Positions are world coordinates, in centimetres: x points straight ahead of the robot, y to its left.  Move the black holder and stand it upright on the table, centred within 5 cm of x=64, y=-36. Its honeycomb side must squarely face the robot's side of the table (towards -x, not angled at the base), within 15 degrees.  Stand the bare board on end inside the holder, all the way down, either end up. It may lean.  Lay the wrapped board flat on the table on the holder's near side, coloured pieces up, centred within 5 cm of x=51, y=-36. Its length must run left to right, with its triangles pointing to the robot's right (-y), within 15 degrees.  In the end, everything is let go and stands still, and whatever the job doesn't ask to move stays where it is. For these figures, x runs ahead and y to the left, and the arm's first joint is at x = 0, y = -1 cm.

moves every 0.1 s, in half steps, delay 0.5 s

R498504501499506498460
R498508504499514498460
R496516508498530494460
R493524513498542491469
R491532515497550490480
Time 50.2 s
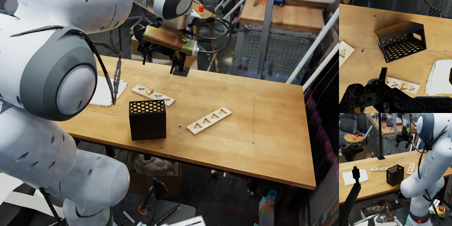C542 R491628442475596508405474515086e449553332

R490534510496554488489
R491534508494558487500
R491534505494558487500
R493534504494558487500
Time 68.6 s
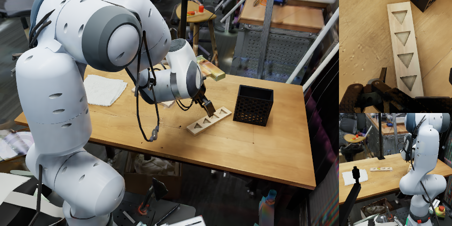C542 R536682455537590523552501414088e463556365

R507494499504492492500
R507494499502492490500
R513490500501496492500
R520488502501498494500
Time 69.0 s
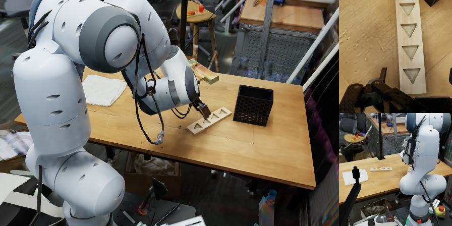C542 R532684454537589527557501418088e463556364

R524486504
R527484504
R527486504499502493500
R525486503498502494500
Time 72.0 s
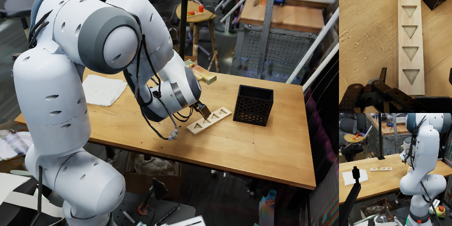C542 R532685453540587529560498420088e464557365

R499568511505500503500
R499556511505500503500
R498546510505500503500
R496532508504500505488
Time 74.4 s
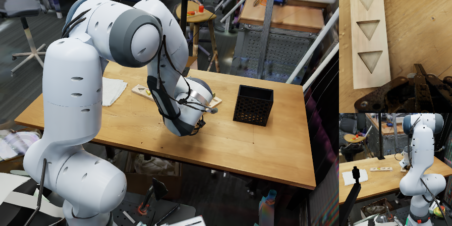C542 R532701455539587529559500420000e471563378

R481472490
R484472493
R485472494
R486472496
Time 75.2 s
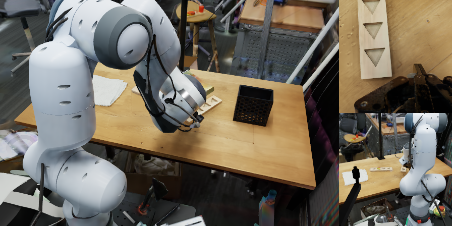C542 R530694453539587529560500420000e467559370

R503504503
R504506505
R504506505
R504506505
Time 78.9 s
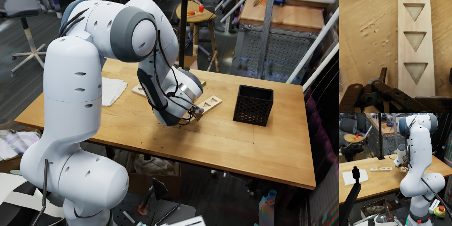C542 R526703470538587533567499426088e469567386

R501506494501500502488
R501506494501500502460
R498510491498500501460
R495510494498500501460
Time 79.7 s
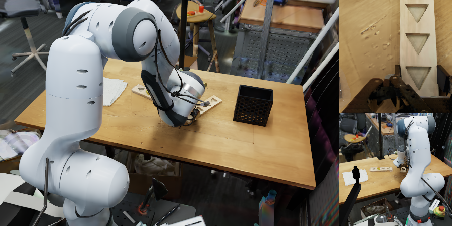C542 R527704472538586534567500426052e469569389

R481454490
R477436485
R478420479
R481418474
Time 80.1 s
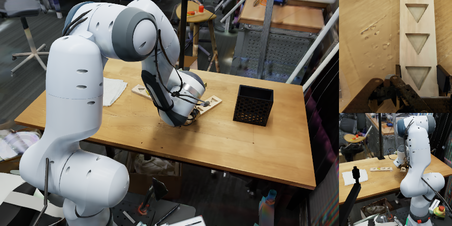C542 R527704472538586534567500426052e469568389

R484424471
R488444469
R492460471
R494472474
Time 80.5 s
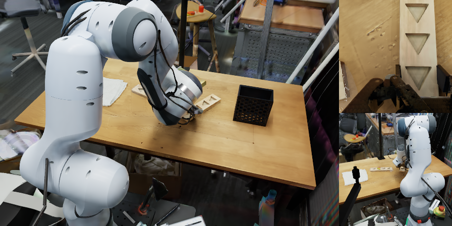C542 R525700473536587534567502426052e468567386

R497478477
R496478480
R498478481
R497476484
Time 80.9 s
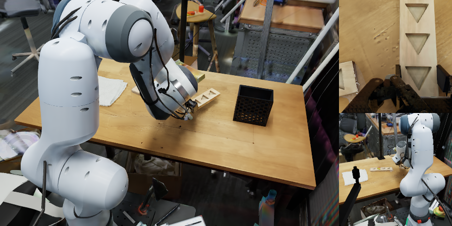C542 R524694473536586535567502426052e467563380

R497480487
R498488491
R497496497
hold
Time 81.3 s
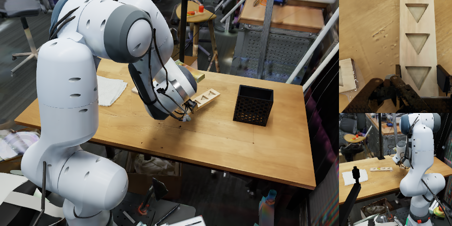C542 R524693471536587534567501426052e466562379

R501506504
R502506506
R502506506
R502506506
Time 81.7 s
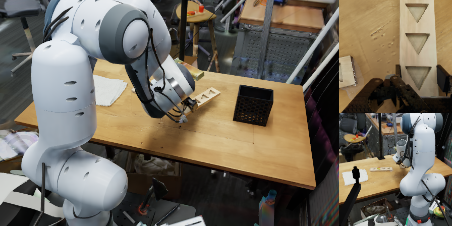C542 R523690469537587533567500426052e465560376

R502506506
R502506506
R502504506
R502504506
R504502507
R504500507
R504498507
R501498504
hold
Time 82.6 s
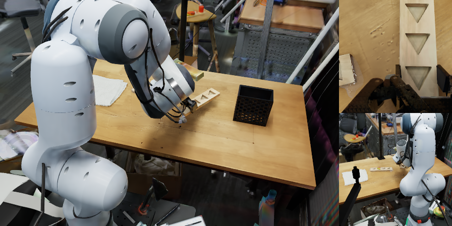C542 R523691469537587533567499426052e465560375

hold
hold
R495492497500506503490
R491484495497512505490
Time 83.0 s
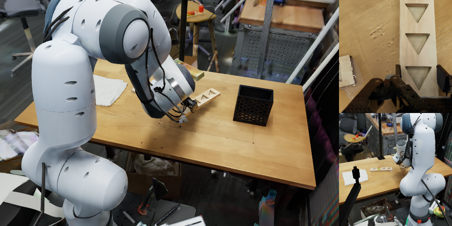C542 R523691470537587533567499426052e465561376

R483468485493524511490
R477450472487532513490
R475434463485540517490
R476422458484542518490
R482420455485544520490
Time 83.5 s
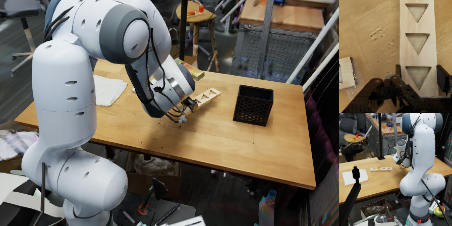C542 R523691470537587533565501424052e465560375

R487422459486544521490
R494426464489544522490
R496430470491544523490
R503434475491546523490
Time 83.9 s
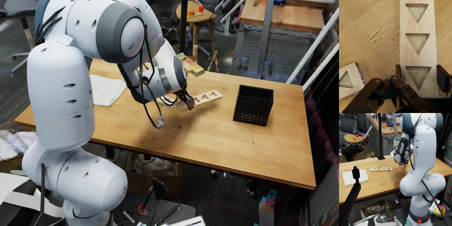C542 R520685470534592521548502412052e462558372

R505434478492546525490
R510436481495548525490
R517436483496550524490
R523436484497550525490
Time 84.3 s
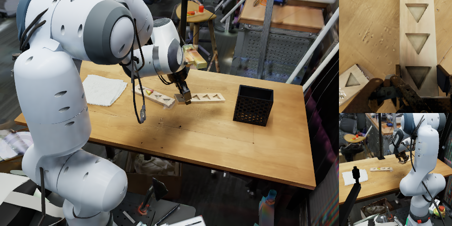C542 R519675466527596509526502403052e458556367

R528438487499552524490
R532440492500552526490
R537444495502552524490
R541448500503550526490
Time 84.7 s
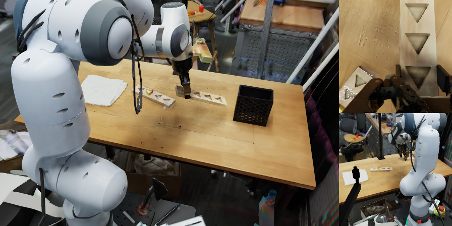C542 R520667464515599502503501400052e458556366

R545450502503550526490
R549450504505550525490
R553450505506552523490
R558450507509552524490
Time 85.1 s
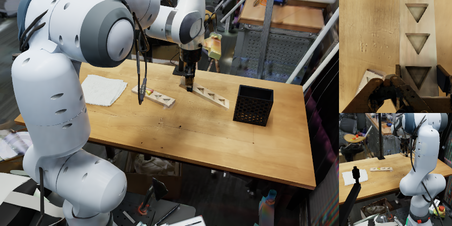C542 R523658463503600501478502402052e460556366

R562450509509550524490
R564450509511550522490
R569450511511550522490
R570450513512550521490
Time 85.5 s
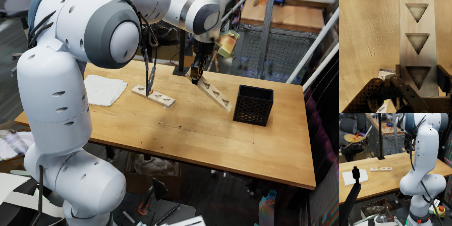C542 R529650464492599507454502411052e463557367

R574450515514550520490
R577452515515550519490
R579452515517550517490
R579454515517550517490
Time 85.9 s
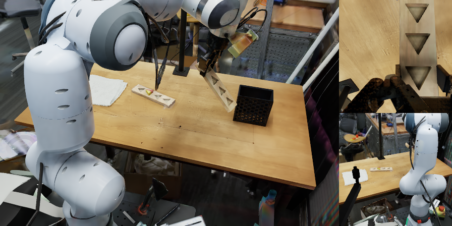C542 R538643466484597518433502425052e467558369

R582454516518550516490
R584454517520550512490
R588454519520550509490
R589454520522552508490
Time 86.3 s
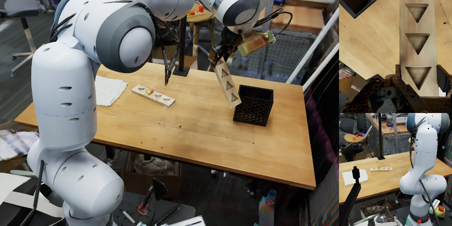C542 R549635469481593531417502444052e470560370

R589456520523552507490
R589458518522552505490
R589462515524552504490
R589466515523552502490
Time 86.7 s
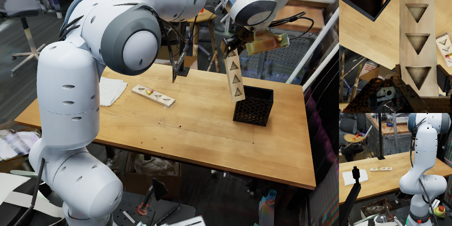C542 R561627472485587547405500469052e473561370

R589470515524552501490
R587486515523552499490
R585498513523550497490
R568532507519542498490
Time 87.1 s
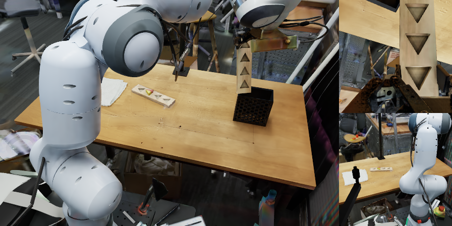C542 R571622475495581559400500491052e475561370

R547562503512532498490
R523586497507520499490
R509594492502512499490
R501598486
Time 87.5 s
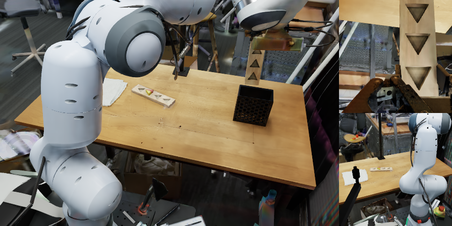C542 R586617478513571569402500519052e476563372

R498596481
R496594480
R495594478
R497592477
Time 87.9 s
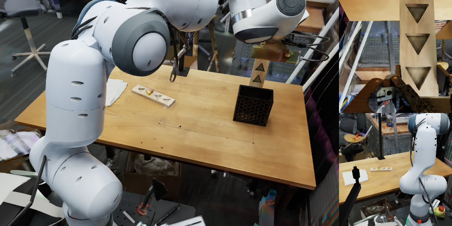C542 R590629480520568570404498529052e478564375

R498586478
R499566480
R500556482
R499544483
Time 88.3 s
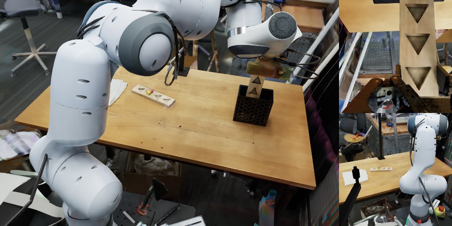C542 R590641479521568570405498530052e479566377

R500538484
R499534486
R499530486
R499526486
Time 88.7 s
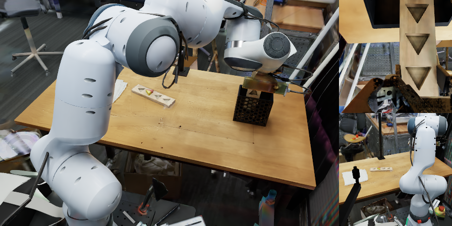C542 R590653478521568570405498530052e481568379

R499524486
R500520487
R500518487
R500518487
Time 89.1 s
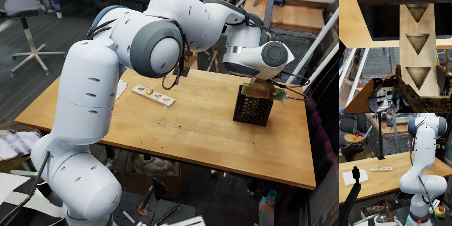C542 R590658477521568570405498530052e483570380

R500514487
R500510487
R500510487
R500510487
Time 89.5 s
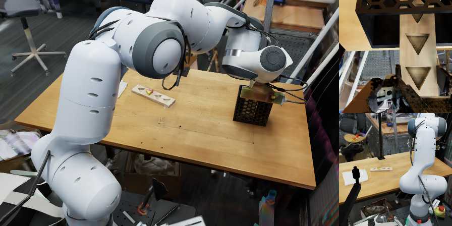C542 R590661477521568570405498530052e484570381

R500510487
R499510486
R497510487
R497510487
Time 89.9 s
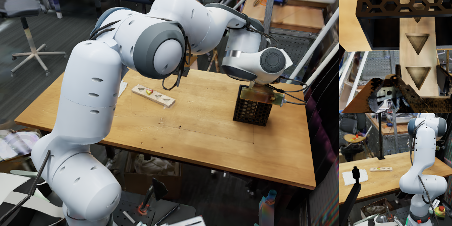C542 R590661477521568570405498530052e484571381

R497508487497500500527
R499508486497500500527
R499508486497500500527
R498502491498500501520
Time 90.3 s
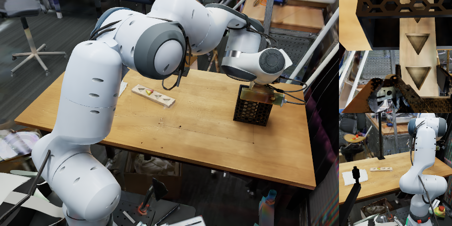C542 R590661477522568570405499530052e484571381

R494482489500500500510
R490466482498498501500
R482440455496498501500
R472418430493498504500
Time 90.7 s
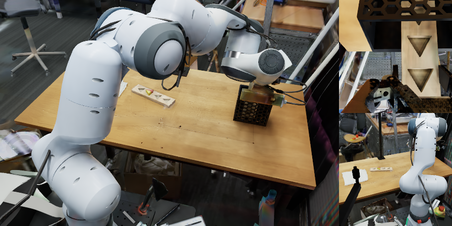C542 R590664475522569569405500530073e484570381

R450416420491498508500
R427422420490494510500
R429446444493494511500
R413470457493492511509
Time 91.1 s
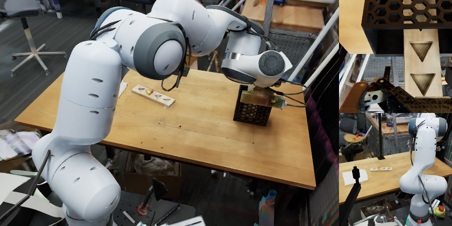C542 R590662474523569569405502530079e483569379

R401488467492490512509
R389502474489486512507
R383506479489484512500
R381508484489484509500
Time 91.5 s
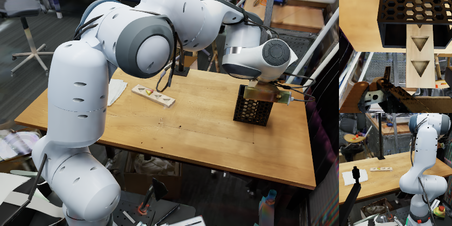C542 R587652463522572566404504529079e477563372

R382510485489484509500
R383512489489482509500
R385512495489482509500
R388514501488482507500
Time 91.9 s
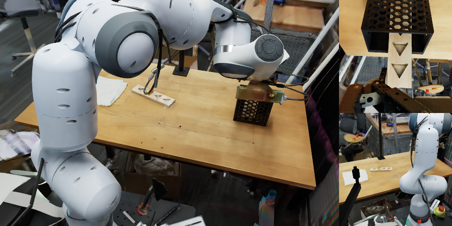C542 R575652460517576563403503523088e470559366

R389514506488480507500
R391514512485478507500
R393514515485478507500
R396514521484476505500
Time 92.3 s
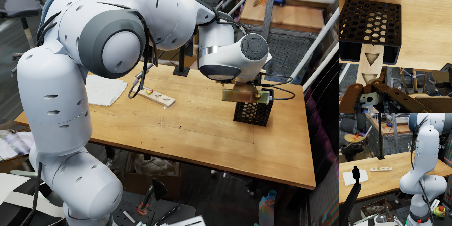C542 R560656459510579560401503513088e465556362

R398514524484476505500
R401516527483474504500
R403516530481474505500
R407518535480474504500
